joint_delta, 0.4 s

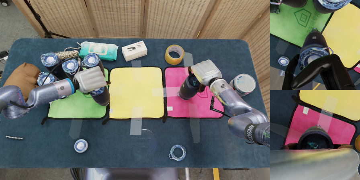R joints 74 -59 -14 -83 -43 31 -8, 532 -271 177, -6 11 -99, 93 36 -2, 75, tips -10 85 130, -20 146 143, -27 81 91, -40 84 74, -56 80 64. L joints -62 -64 -14 -71 133 29 -27, 492 149 182, -12 -7 -99, 49 -87 0, 74, tips 21 82 132, 34 142 144, 34 79 85, 49 83 74, 61 81 59. Camera 229 -18 865, 35 1 -94, 3 -100 0

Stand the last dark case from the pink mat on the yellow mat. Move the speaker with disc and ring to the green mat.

R559485489450574534445478i500500500 L545524521537511566481480i500500500
